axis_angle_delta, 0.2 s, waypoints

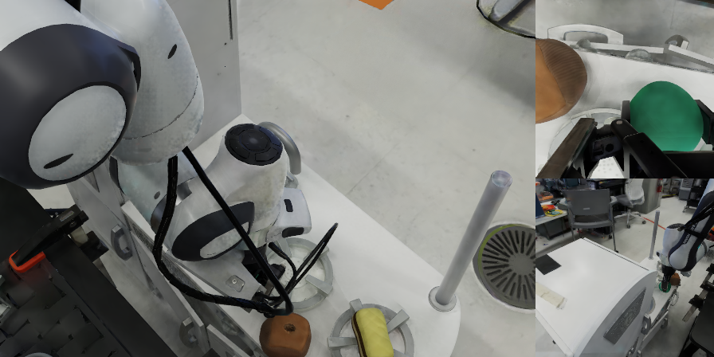R 508 27 53, -11 2 -99, -26 97 5, 57. Camera 257 -328 1017, 36 41 -84, 75 -66 0

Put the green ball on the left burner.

position: -1.0 -0.2 2.6; rotation: 0.14 0.99 0.06 2.2; gripper: 1.7
